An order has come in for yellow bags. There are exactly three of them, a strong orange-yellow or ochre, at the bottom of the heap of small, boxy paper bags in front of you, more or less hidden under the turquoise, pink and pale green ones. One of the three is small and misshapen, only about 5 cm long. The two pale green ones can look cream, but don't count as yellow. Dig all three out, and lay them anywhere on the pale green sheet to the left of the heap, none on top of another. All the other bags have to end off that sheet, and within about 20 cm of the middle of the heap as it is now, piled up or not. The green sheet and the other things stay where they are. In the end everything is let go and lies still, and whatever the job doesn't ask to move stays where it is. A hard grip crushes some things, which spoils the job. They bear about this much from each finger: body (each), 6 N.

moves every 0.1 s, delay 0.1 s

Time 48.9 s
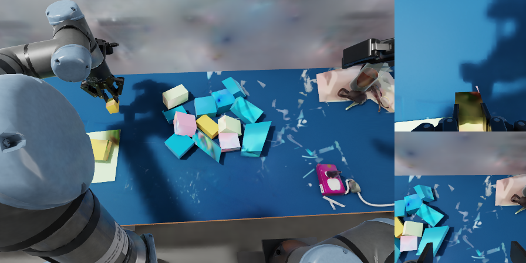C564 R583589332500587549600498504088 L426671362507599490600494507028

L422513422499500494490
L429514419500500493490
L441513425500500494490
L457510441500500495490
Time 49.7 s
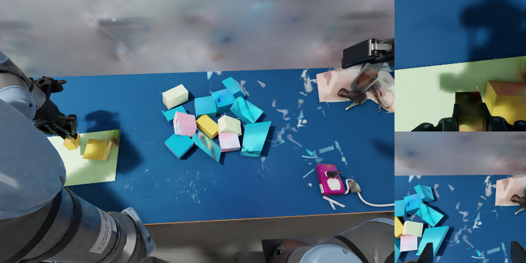C564 R583589332500587549600498504088 L399677332515598489599486507028

L498499498
hold
hold
hold
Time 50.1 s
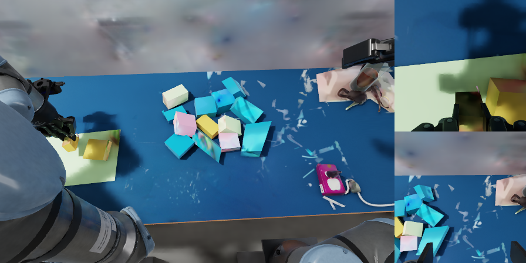C564 R583589332500587549600498504088 L398677331515598490599485506028

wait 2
L500506500
L500512500
L500518500
L501523500
L501525500
L501526500
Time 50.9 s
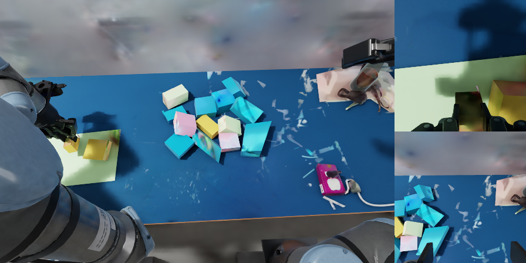C564 R583589332500587549600498504088 L398680331515598490599486506028

L501524499
L501520499
L501517499
L501512500499500500518
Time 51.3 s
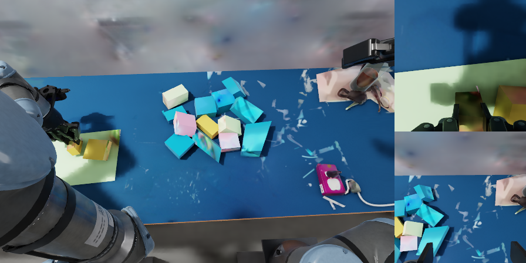C564 R583589332500587549600498504088 L398685331515598490599486506028

L501508500499500500518
L500505500499500500518
L500503499499500500518
L500502500500500500511
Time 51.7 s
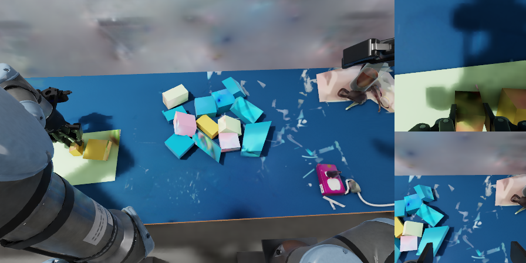C564 R583589332500587549600498504088 L398687331515598490599485507040

hold
hold
hold
hold
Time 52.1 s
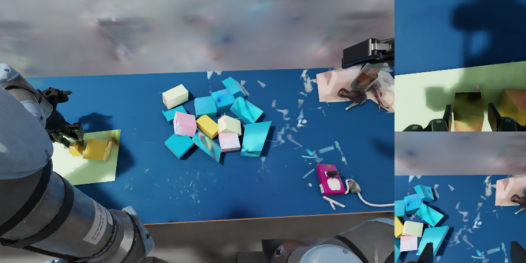C564 R583589332500587549600498504088 L398688331515598490599486507046

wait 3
L499494500
L498490501
L497479502
L495469504
L499457505
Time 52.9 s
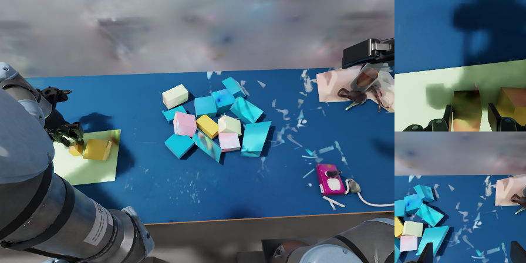C564 R583589332500587549600498504088 L398686331515598490599485506046

L504448506
L519447507500500500504
L532448508
L543451508
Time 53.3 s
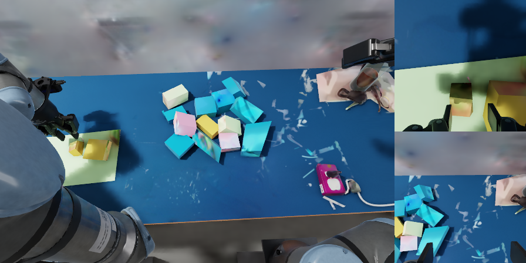C564 R583589332500587549600498504088 L399675333515598490599485506046

L549453508
L539464506
L527475504
L515485502
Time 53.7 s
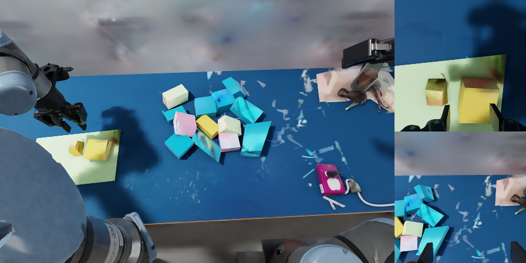C564 R583589332500587549600498504088 L409664335515598489599485506050

L507492501
L503496501
L501498501
hold
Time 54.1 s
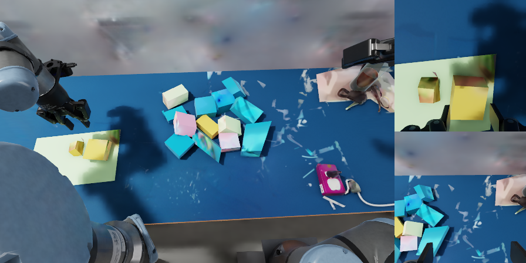C564 R583589332500587549600498504088 L412662335515598490599485506050

hold
hold
hold
hold
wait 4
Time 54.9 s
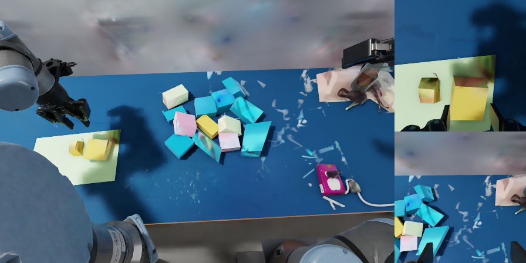C564 R583589332500587549600498504088 L412661335515598490599485507050

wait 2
L502500500
L505500503500498500500
L510500506499497501500
L517501511499495502500
L524501517499493503500
L531501521499491505500
L539502525499489506500
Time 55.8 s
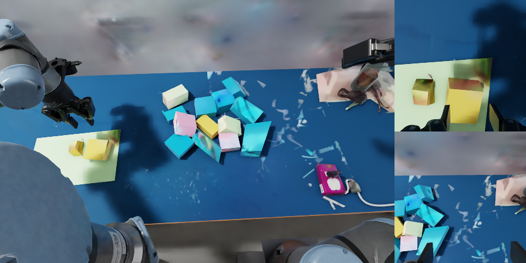C564 R583589332500587549600498504088 L416662337514598489599487510050

L547502528499487506500
L555503530499485507500
L563504530500484507500
L570504530500483508500
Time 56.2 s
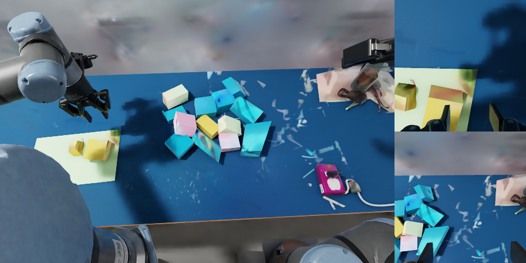C564 R583589332500587549600498504088 L426663344511599489598492521050

L577505529501482508500
L583506527501481508500
L589506524502481507500
L593507520503480507500
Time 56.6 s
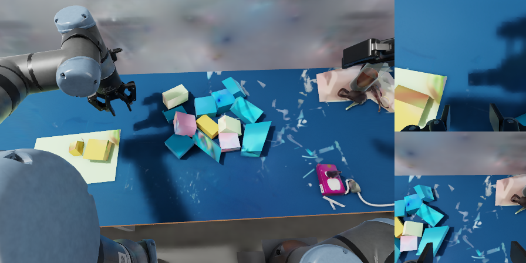C564 R583589332500587549600498504088 L444664351505599490594498535050

L596507515504480506500
L598507510504480506500
L599508505505481505500
L598508501505481504500
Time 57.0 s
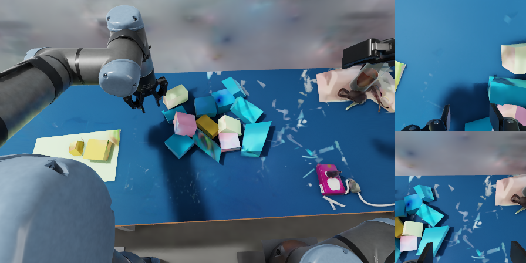C564 R583589332500587549600498504088 L467666355501600493587502550050

L595508496505482503500
L591507493505483503500
L585507490505484502500
L578506488505485501500
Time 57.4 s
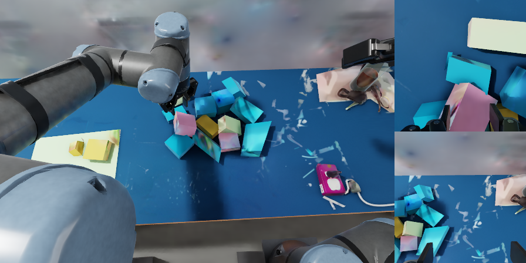C564 R583589332500587549600498504088 L489668355499600497578503563050

L569506487504487501500
L559505487504489500500
L547504489503491500500
L534502491502494500500
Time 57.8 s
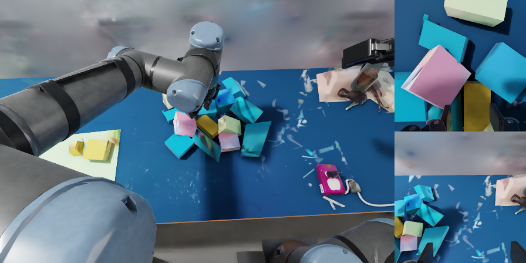C564 R583589332500587549600498504088 L506670352498600500570501571050

L522501495501496500500
L513500497
L507500499
L503499500
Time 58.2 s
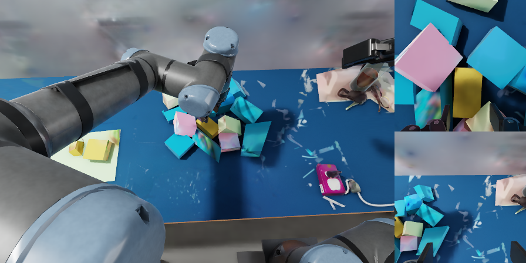C564 R583589332500587549600498504088 L513671350498600501567501574050

hold
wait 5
L500506500
L500512500
L500518500
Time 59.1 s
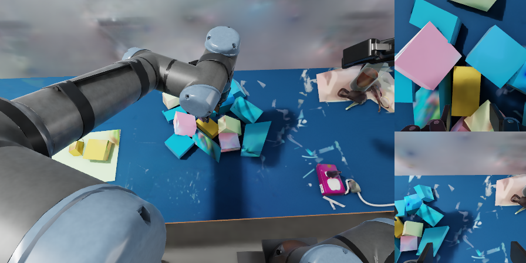C564 R583589332500587549600498504088 L513670350498600502567500574050

L499523500
L499525500
L499525500
L499525500
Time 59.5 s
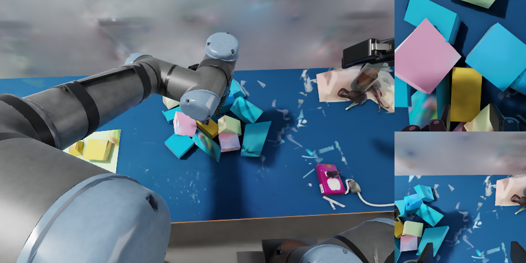C564 R583589332500587549600498504088 L513675350498600502567500574050

L499525500
L499526500
L499526500
L498526500
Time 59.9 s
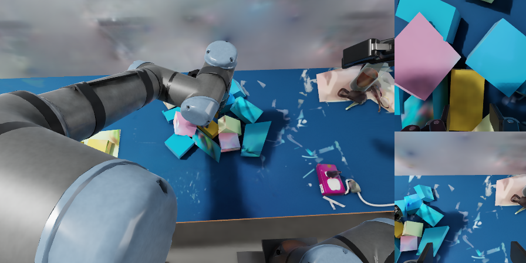C564 R583589332500587549600498504088 L513681350498600502567500574050

L498525500
L498522500
L498518500
L499513500500500500475
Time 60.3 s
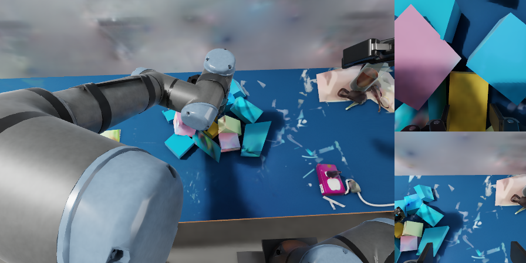C564 R583589332500587549600498504088 L513687350498600502567500574050

L499508500500500500475
L499505500500500500475
L499503500
L499502500500500500484
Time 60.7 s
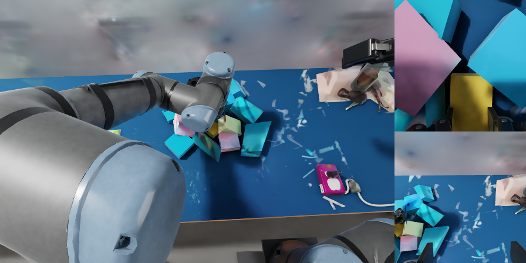C564 R583589332500587549600498504088 L513689350498600502567500574040

L499502500500500500484
L499501500500500500484
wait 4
L499496500
L499491499
L499480499
L500469500
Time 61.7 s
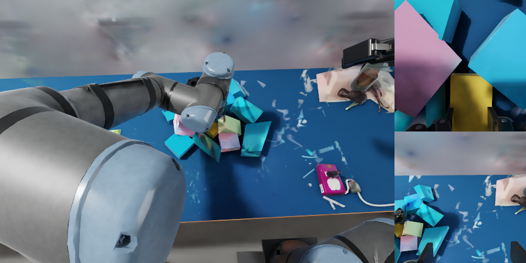C564 R583589332500587549600498504088 L513689350498600501567501574040

L496452500
L491439498
L484429496
L478423494
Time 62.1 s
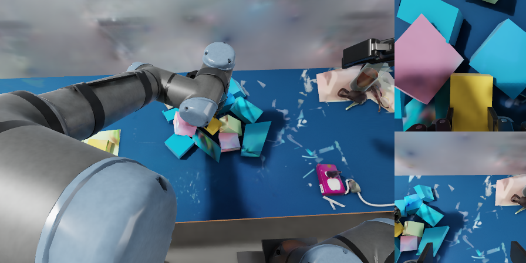C564 R583589332500587549600498504088 L512679350497600501567501574040

L482440495
L487457497
L492475498
L496486499
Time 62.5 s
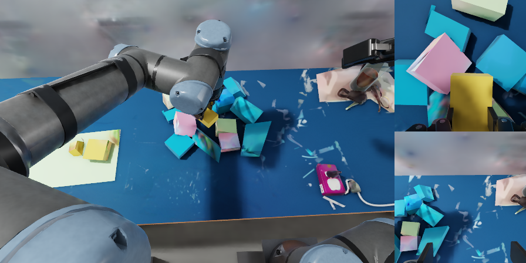C564 R583589332500587549600498504088 L508665349497600501567501574040

L498492500
L500495500
L500497501
hold
